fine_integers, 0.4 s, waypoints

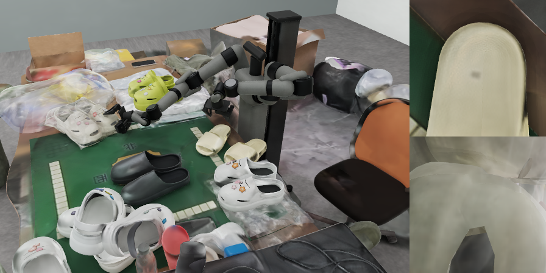R 713 -114 50, 85 -44 -29, 26 -13 96, 90. L 222 119 108, -25 -27 -93, -72 69 0, 89. Camera 798 1497 1013, -28 -78 -56, -94 34 0
71341,-11350,4969,16505,10098,7498,8969,22160,11889,10766,10996,-25690,2116,8925

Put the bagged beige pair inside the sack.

71436,-11328,6214,15230,9300,8057,8962,22155,11877,10766,11011,-25684,2130,8924
